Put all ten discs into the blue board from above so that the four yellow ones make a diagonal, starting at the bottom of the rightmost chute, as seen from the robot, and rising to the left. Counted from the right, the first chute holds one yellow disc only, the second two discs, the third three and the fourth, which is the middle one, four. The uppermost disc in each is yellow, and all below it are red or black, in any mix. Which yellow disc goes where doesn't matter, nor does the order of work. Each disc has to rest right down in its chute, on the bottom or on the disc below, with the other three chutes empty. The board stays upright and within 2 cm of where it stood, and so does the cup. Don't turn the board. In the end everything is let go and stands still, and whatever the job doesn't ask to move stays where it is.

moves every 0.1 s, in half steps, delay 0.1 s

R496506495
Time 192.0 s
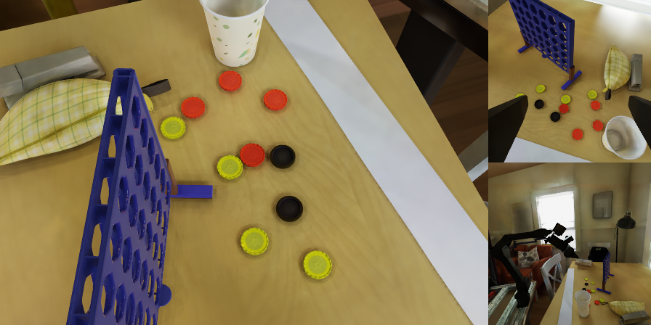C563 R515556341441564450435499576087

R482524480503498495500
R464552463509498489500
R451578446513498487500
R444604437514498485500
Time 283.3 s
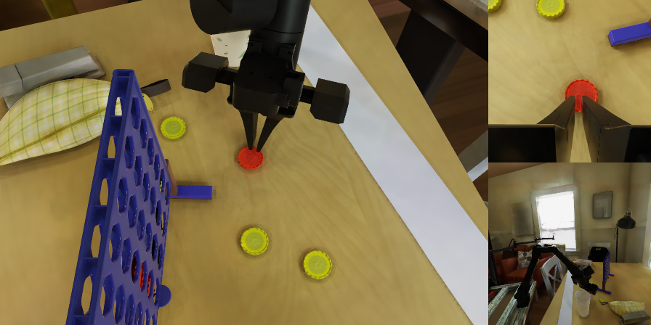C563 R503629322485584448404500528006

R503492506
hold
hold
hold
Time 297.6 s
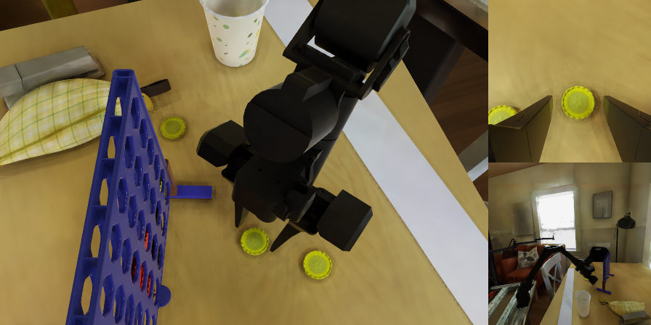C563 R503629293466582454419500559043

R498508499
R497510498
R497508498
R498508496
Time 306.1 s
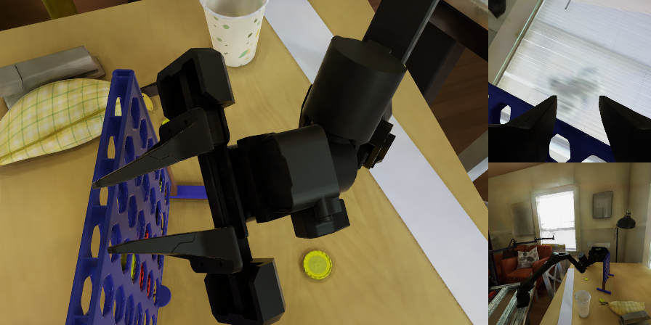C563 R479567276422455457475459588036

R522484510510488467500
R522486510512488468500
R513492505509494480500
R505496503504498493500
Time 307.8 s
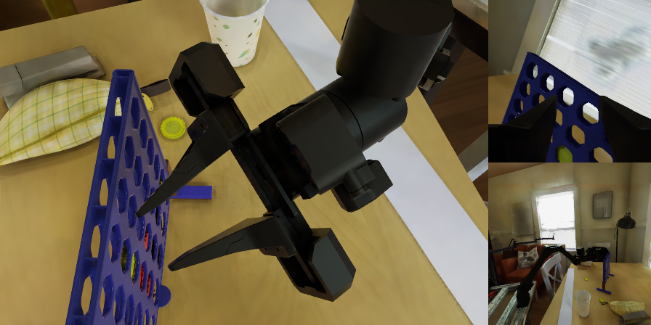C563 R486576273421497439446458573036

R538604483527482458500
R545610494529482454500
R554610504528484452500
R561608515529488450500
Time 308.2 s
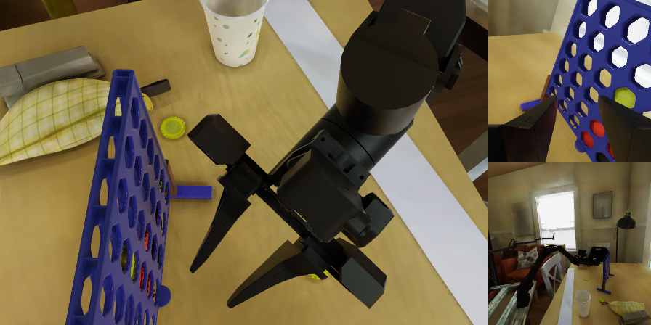C563 R495597271433531432426466558036

R565604527530492448500
R570596534529494450500
R569584541527496453500
R563570542524498459500
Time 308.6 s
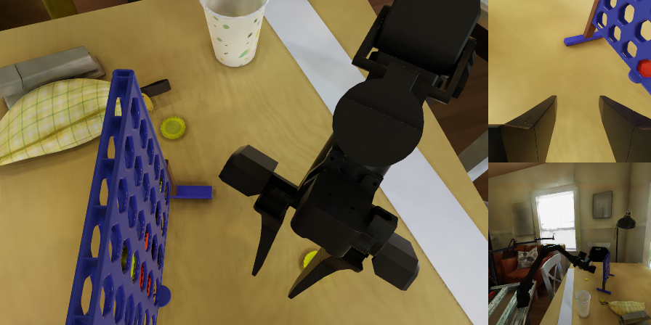C563 R508616277454564439414484548036

R556556542521500464500
R550542537518502469500
R537528528513502478500
R522516518508502486500
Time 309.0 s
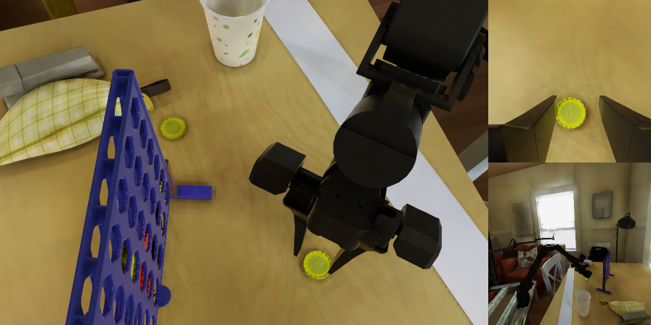C563 R519626285471581450412498548036

R509506508503500495500
hold
hold
hold
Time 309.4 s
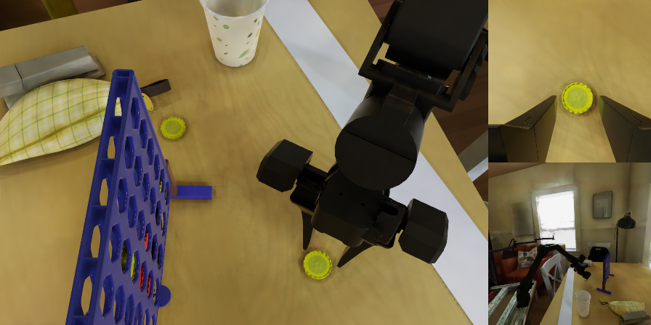C563 R521627287474584452412500548036

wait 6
R499504497500500500507
R497510498500502500507
R497508494500500500505
R496510495
R498508496
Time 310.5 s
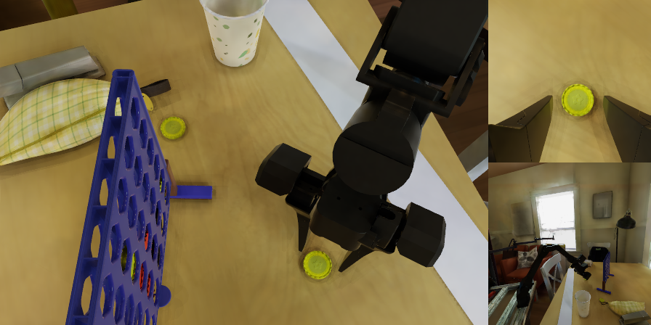C563 R521629286474584452412500548043

R498508496
R498508496
R498508496
R498506496
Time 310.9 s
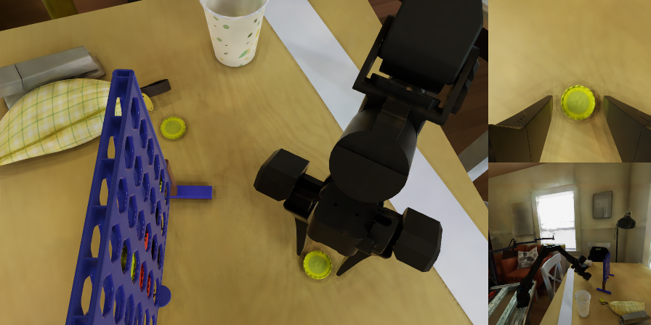C563 R521630286474584452412500548043

R498510496
R498508496
R496508495
R496508495
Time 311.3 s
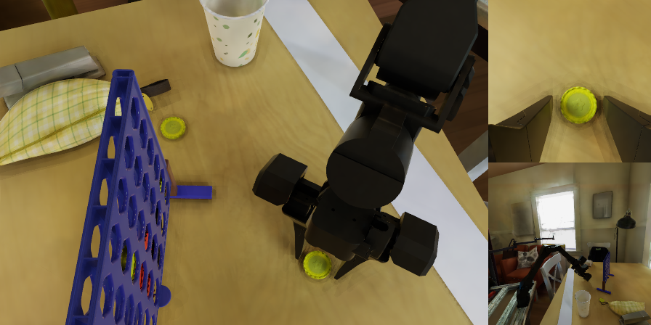C563 R520632285474584452412500548043

R499504497
hold
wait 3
R501500498500500500495
R501500498500500500495
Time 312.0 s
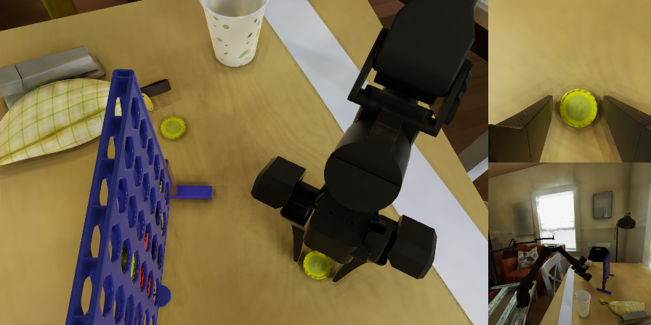C563 R520633285474584452412500548042

R500502500500500500493
R500500500500500500493
R500500500500500500493
R497500501500500500494
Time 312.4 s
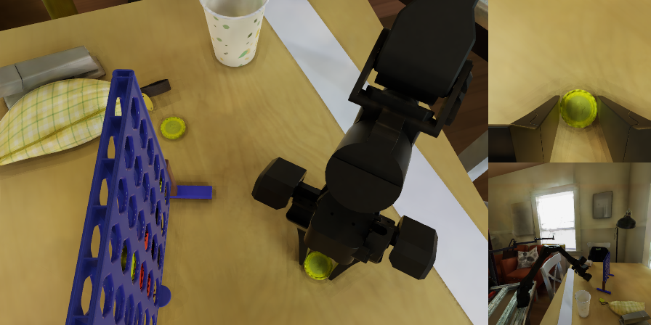C563 R520633284474583452412500548030

R499490502500500500495
R499482502500500500495
R500482500496500507506
R501482498489498515500
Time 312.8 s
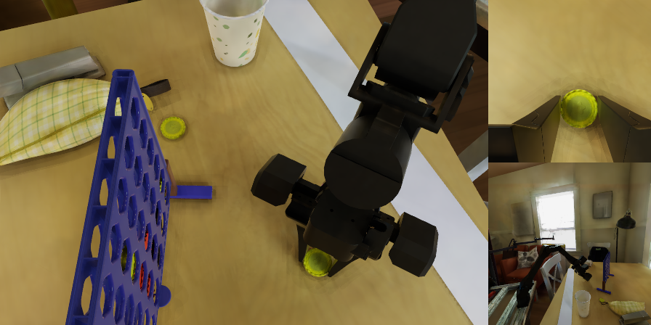C563 R520631285474583452412500548029

R500486500487498518500
R498486499489498519500
R499480497485500526500
R498476499481500533500
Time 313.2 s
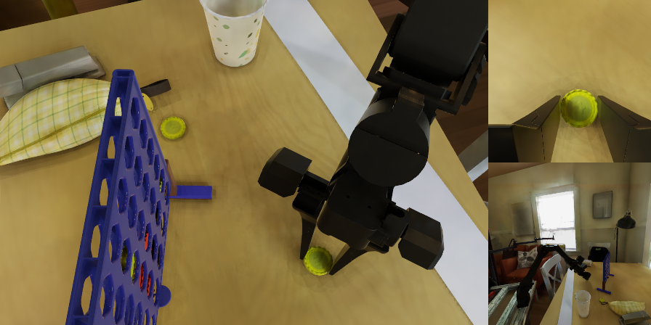C563 R520628285464575445412493547029

R501484498487500522500
R498492499496500507500
R498494499
hold
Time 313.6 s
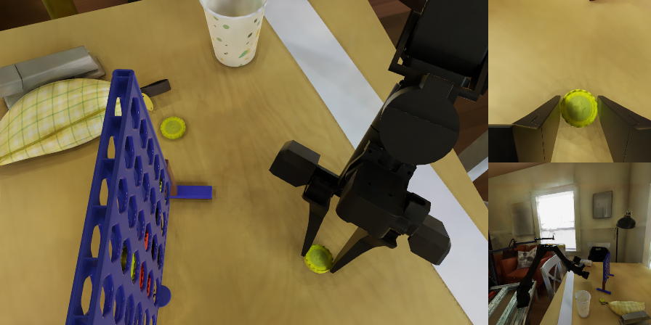C563 R520626285456567440413485547029

hold
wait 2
R495496497498500503500
R482480487491500511500
R465458477485502521500
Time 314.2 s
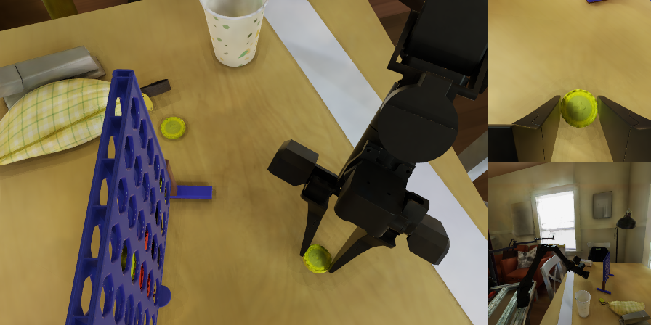C563 R519625284455565439413485548029

R447438471482504531500
R433418468477506540500
R428402472474508545500
R426390480471512550500
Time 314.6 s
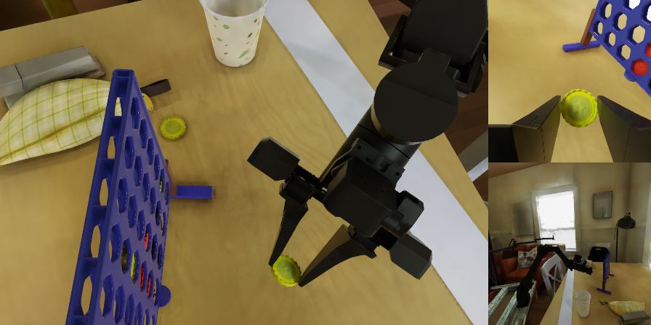C563 R508612278441544432419473553029

R429380491471516550500
R434378505471520550500
R443382518473522547500
R452392527473522542500
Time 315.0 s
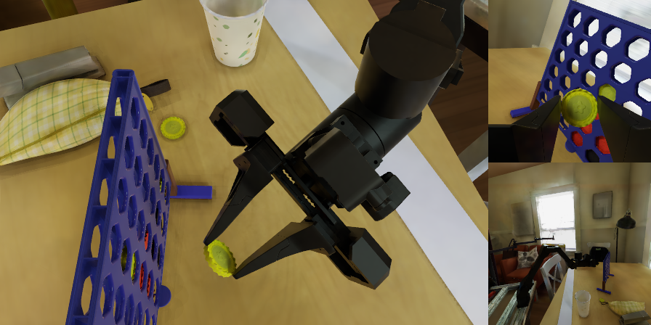C563 R494590276425507435438460567029

R463406532476520537500
R473422530480520530500
R483444525485516521500
R490466517493510512500
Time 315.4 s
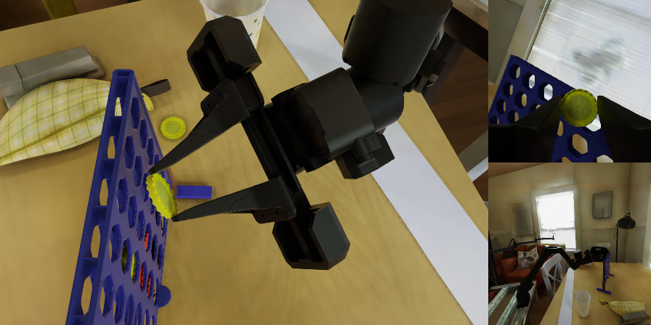C563 R486572282418478447458459581029

R496486507497504505500
hold
hold
hold
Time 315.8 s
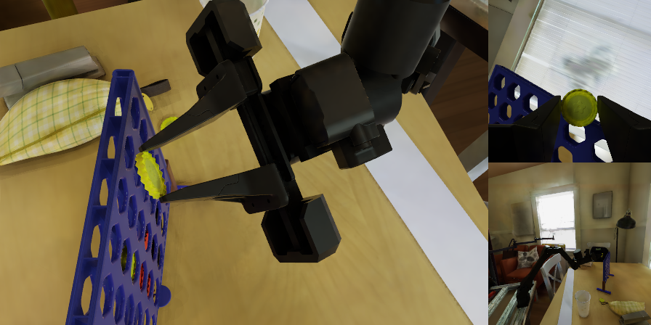C563 R485569283418474450462459583029

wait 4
R490494501498504508500
R480486502493506517500
R476482502492508521500
R481486501494506515500
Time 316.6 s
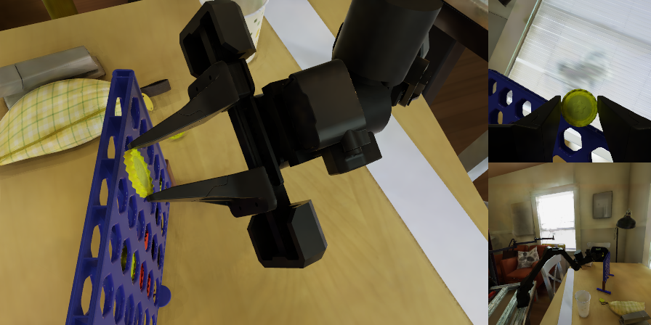C563 R483567283418467453467459585029

R487492499496506511500
R489500498497506512500
R490500501497508512500
R490500501497506512500
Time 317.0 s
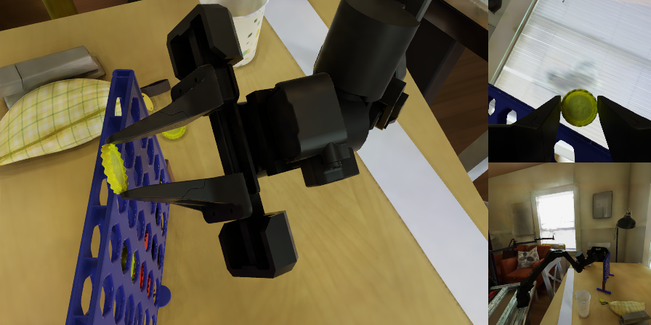C563 R480566283420458457475459588029

R490498501496506511500
R493498500497506510500
R493502500500504504500
R491502499
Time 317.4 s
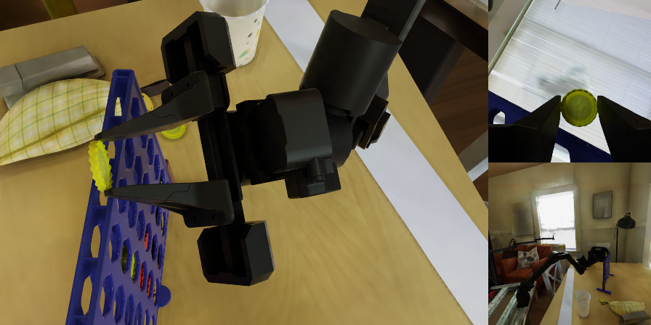C563 R478566283422451462482459590029

R493502500
R497504501
R500508500
R501510498
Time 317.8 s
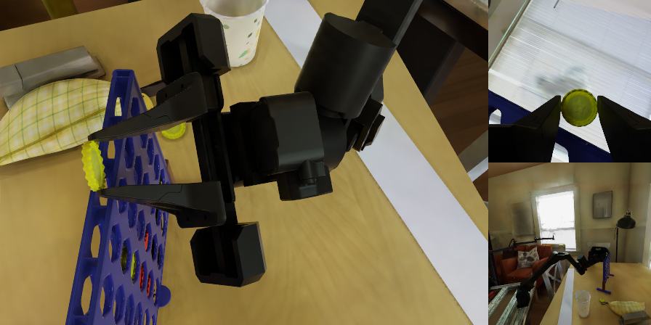C563 R477567283421451462482459590029

R501510498
R500508500
R500504500
hold
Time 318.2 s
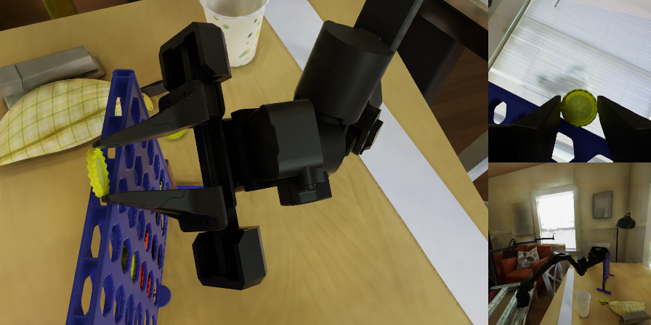C563 R477569283421451462482459590029

hold
hold
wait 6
R499498502500500500514
R500494500500500500508
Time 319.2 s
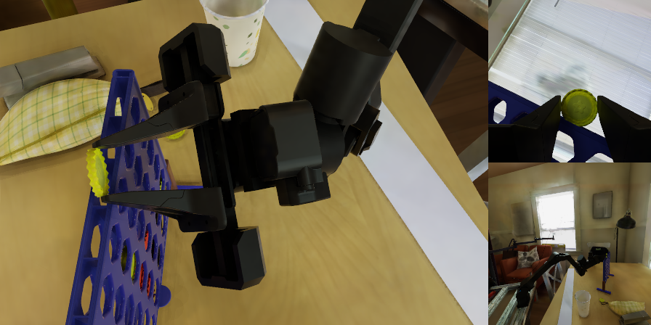C563 R477569283421451462482459590032

R506492501500498496500
R511496504502494492495
R513498505503494490500
R510498503502496492500
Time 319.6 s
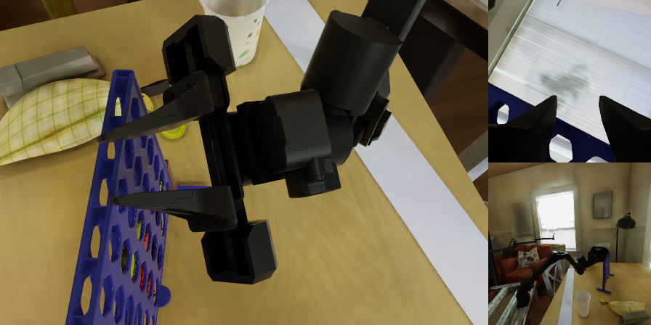C563 R479568284421454460479459589036

R513492505506492482500
R518490508510488471500
R522488510511488465500
R523488509513490466500
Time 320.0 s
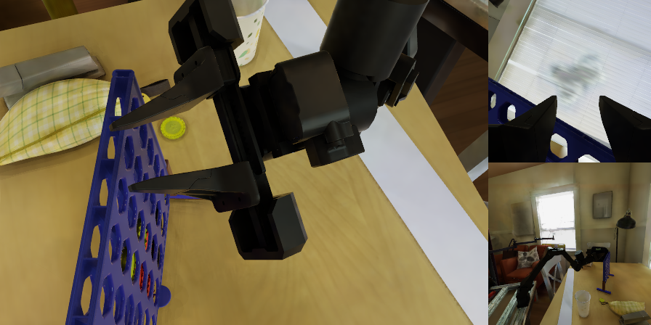C563 R481566285418468453468459585036

R515494506509496480500
R505496503503500495500
hold
hold
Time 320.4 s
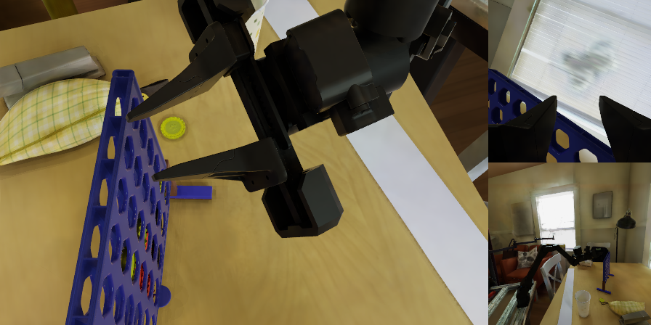C563 R484564285416480449460459582036

hold
hold
R500506507504498498500
R501520522512498491500
R507544544523496481500
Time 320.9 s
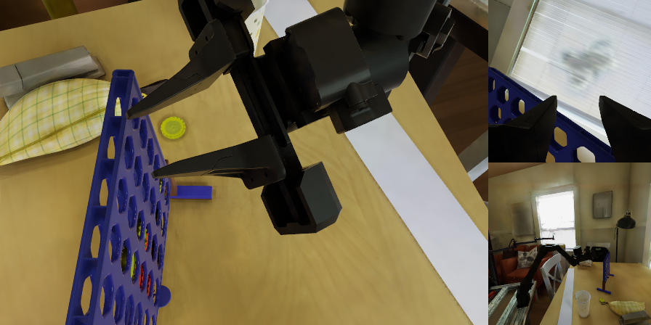C563 R484565287416482449460458581036

R520564565531492472500
R533582586537492464500
R545596601538492460500
R555602607535494460500
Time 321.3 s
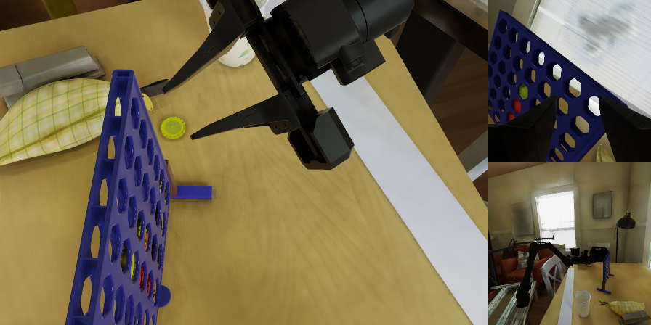C563 R489578302417511445447451569036

R560598603530494462500
R555582584524496468500
R539552553514498480500
R517520522505498491500
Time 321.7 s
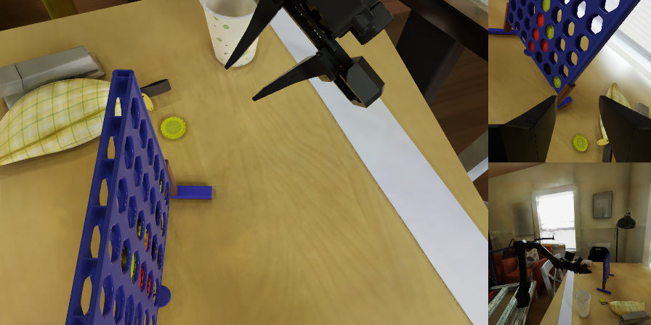C563 R500595320426541447433454559036

R504504505
hold
hold
hold
